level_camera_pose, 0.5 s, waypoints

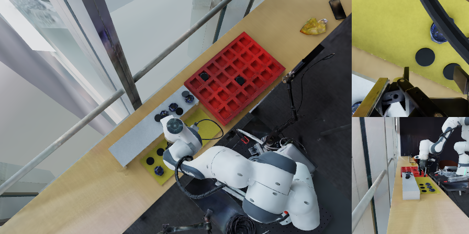R -5 1361 260, -2 100 1, -35 0 -94, 66. Camera 1466, 1 96 28, 100 -1 0
R499840315498600501465500406066

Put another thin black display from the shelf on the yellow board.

R485834337500600500531500405066
